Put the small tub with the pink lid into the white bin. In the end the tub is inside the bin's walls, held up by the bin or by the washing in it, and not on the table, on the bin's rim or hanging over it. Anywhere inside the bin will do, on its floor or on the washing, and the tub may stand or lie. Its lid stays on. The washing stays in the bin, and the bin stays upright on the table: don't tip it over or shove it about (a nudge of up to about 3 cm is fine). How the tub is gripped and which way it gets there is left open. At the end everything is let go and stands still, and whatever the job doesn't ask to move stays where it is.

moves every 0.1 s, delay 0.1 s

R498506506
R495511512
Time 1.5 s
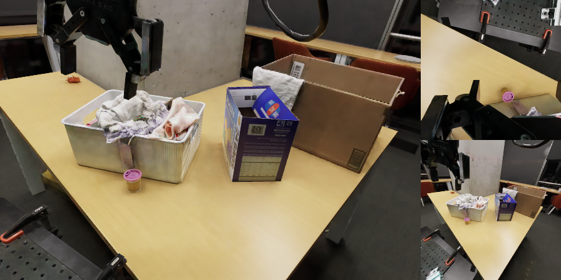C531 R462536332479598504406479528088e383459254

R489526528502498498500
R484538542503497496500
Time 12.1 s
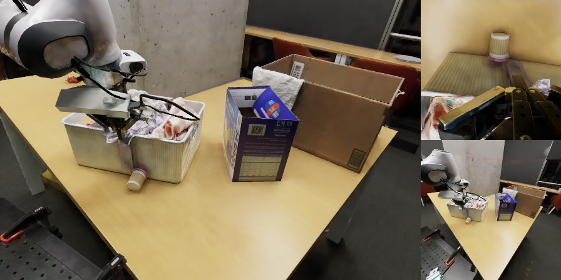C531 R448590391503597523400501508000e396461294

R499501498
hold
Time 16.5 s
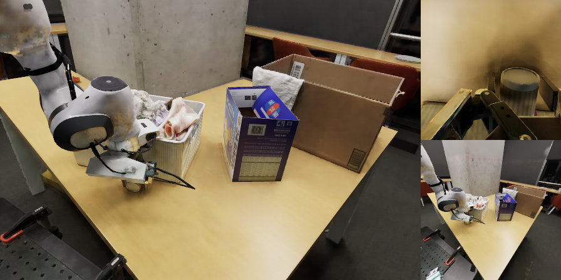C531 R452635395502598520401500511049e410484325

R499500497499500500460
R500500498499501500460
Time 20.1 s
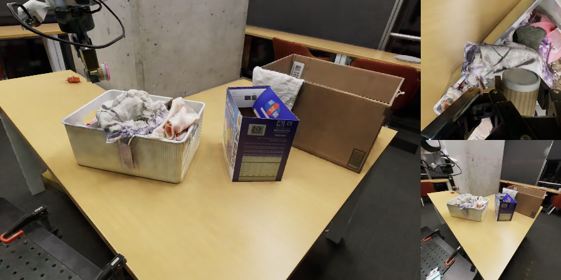C531 R427560416509599512453494588041e391462297

R493513588499531500490
R493520587499527500490
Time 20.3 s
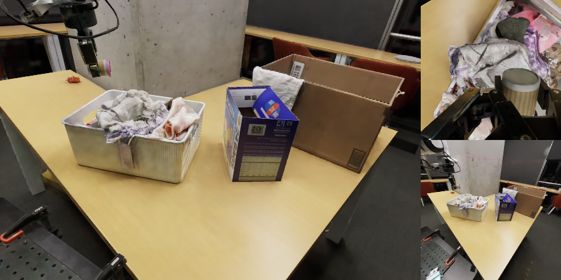C531 R425560426510599509469494595041e391466306

R493525587500523500490
R493533583500517501490
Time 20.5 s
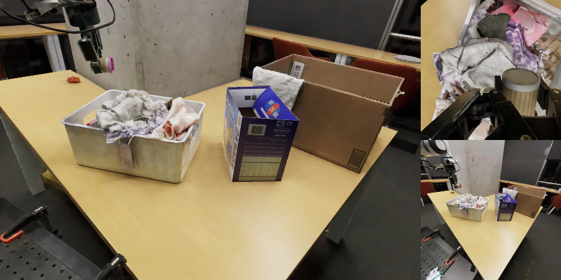C531 R424561436512599507484495599041e391472316

R492539580500512501490
R494541570501507502490
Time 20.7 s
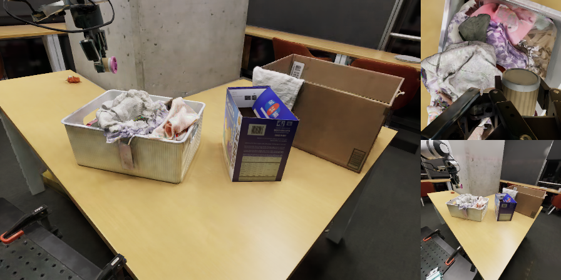C531 R423564445513599505493496600041e391479325

R495541562501503502490
R496535548
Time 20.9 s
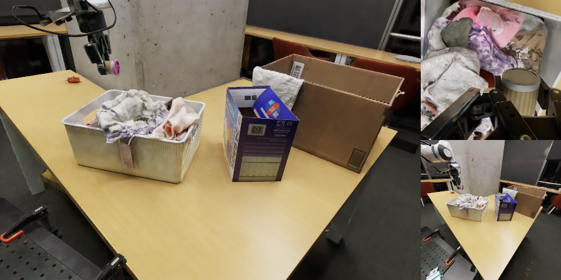C531 R422569453513599504497496600041e391487333

R497528538
R499520527
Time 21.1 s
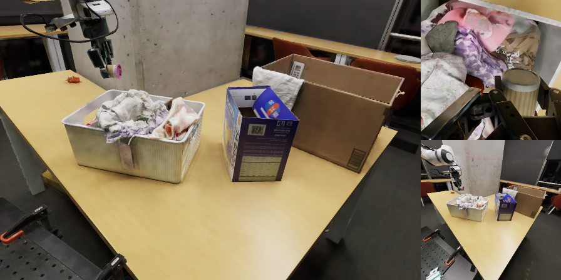C531 R421573459514599504497497600041e391494338

R500513519502500503490
R501510514502500503490
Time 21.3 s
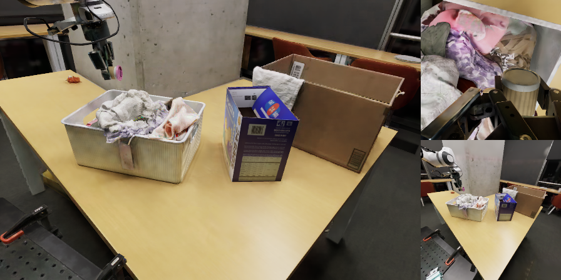C531 R421575461514599504497497600041e391498340

R502509511501500503490
R502510509501500503490
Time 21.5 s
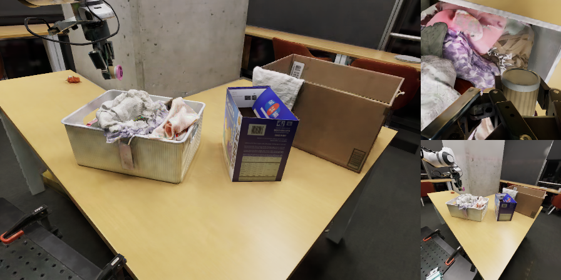C531 R421575462514599504497496600041e391499341

R502512509501500503490
R502512509
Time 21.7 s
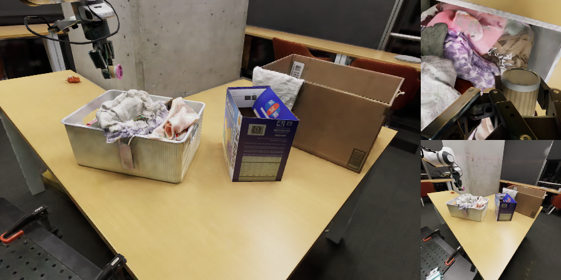C531 R421575462514599504498496600041e392500341

R501509508
R500504506
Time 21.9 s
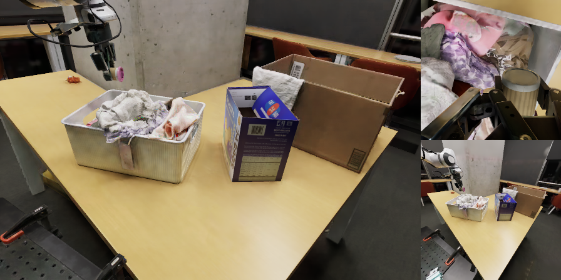C531 R421577463513599504499496600041e392502342

R498500504
R498497502
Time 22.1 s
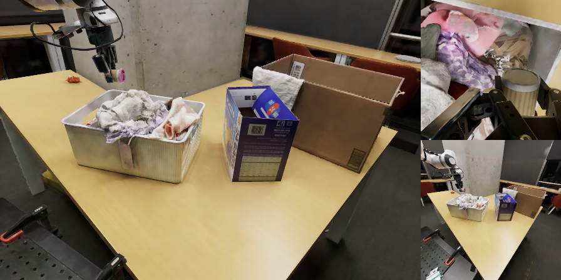C531 R422578464513599504499496600041e393503343

R498496500
R499497499
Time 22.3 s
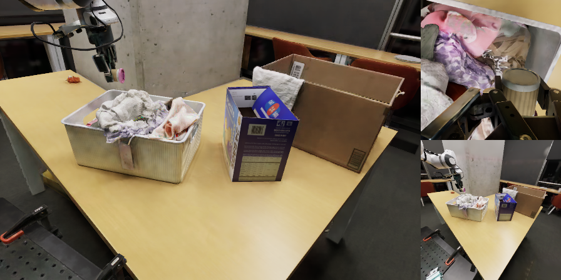C531 R421578465512599505498495600041e393504343

R500499498
R500500497
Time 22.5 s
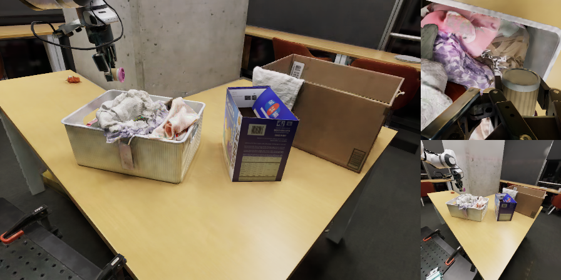C531 R421577465512599505498495600041e393504343

R500500497
R500500497
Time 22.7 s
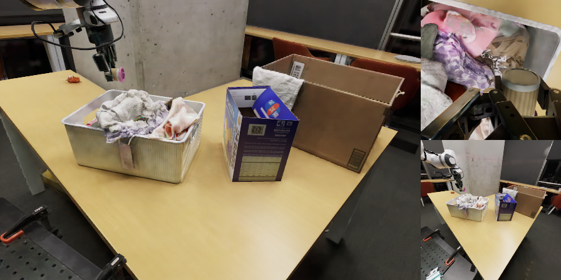C531 R421577465512599505497495600041e393504343

R499500497
R499500497
R499500497
R499500497
R500499498
R500499498
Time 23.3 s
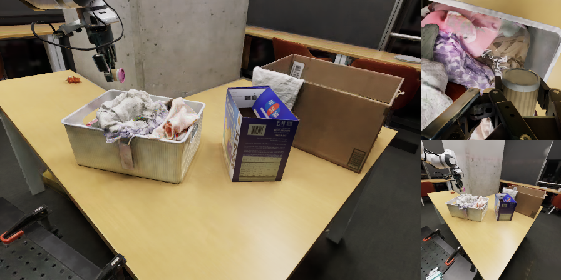C531 R421578465512599505497495600041e393503343

hold
hold
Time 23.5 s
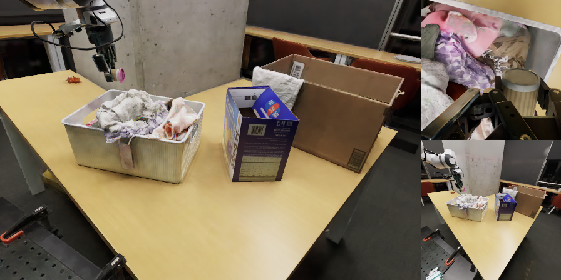C531 R421578464512599505497495600041e393503343

hold
hold
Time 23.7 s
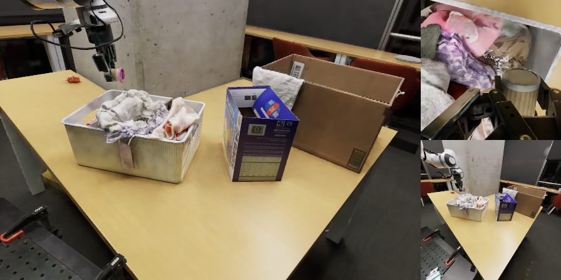C531 R421577464512599505498496600041e393503343

hold
hold
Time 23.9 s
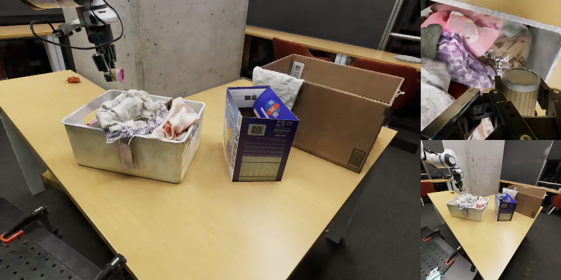C531 R421577464512599505498496600041e393502342

R500507503
R500514504
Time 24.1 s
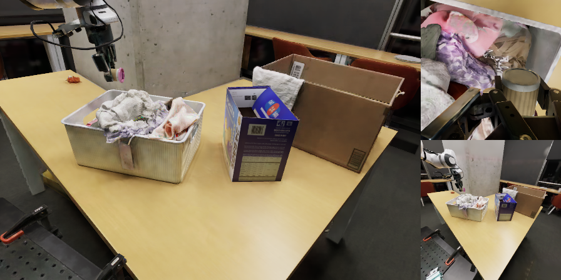C531 R421577464512599505498495600041e393502342

R500529506
R500543509
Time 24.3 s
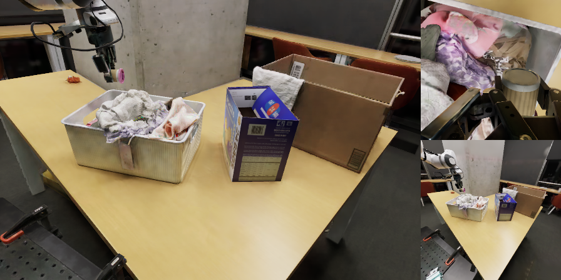C531 R421579464512599505497495600041e393503343

R501556509
R502563509
